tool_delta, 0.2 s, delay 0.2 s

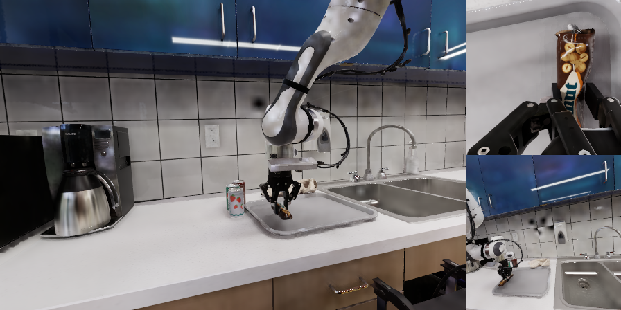R 149 233 608, 0 100 0, -99 0 -11, 32. Camera 282, 0 7 100, 100 4 0

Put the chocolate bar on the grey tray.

R496498499500500499469
